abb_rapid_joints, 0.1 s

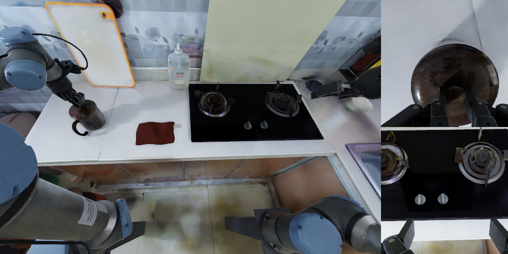R joints -73 -54 -113 -76 82 16, 377 -448 364, 48 -1 -88, -3 -100 0, 87. L joints -65 -99 -100 -71 91 40, 539 492 143, 0 1 -100, -28 -96 -1, 24. Camera 72 14 697, 52 -6 -85, -5 -100 4
T_ROB_R: MoveAbsJ [-73.1,-53.9,-112.6,-75.7,81.6,15.7], vmax, fine, tool0;
T_ROB_R: g_MoveTo 87.2;
T_ROB_L: MoveAbsJ [-65.3,-98.9,-100.4,-70.7,90.7,40.4], vmax, fine, tool0;
T_ROB_L: g_MoveTo 23.8;

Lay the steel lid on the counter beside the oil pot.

T_ROB_L: MoveAbsJ [-63.7,-98.0,-96.7,-75.2,90.7,41.9], vmax, fine, tool0;
T_ROB_L: g_MoveTo 0.0;
